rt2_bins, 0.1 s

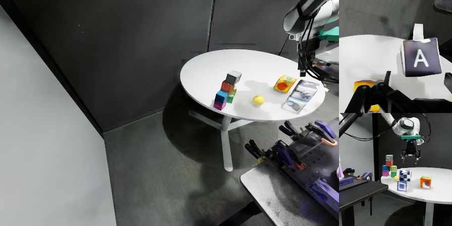R 408 -333 196, -40 -12 -91, -27 96 -1, 88. Camera 132 545 598, 65 -26 -71, -43 -90 -7

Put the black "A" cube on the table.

0 128 128 128 128 128 128 1
